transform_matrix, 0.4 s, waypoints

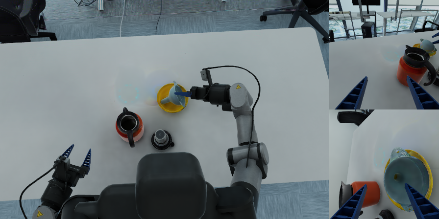R 502 -112 126, 27 82 -51, 20 -57 -80, 68. L 248 302 224, 91 -31 -28, -30 -95 6, 68. Camera 36 -15 1363, 31 -1 -95, -4 -100 0
right matrix: 0.941 0.203 0.269 0.502 -0.112 -0.565 0.817 -0.112 0.318 -0.800 -0.509 0.126; gripper: 0.068
left matrix: 0.287 -0.301 0.909 0.248 -0.027 -0.952 -0.306 0.302 0.958 0.063 -0.281 0.224; gripper: 0.068

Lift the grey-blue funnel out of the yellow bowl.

right matrix: 0.941 0.203 0.270 0.511 -0.114 -0.561 0.820 -0.084 0.318 -0.803 -0.505 0.111; gripper: 0.030
left matrix: 0.359 -0.383 0.851 0.279 0.053 -0.902 -0.428 0.274 0.932 0.199 -0.303 0.228; gripper: 0.055
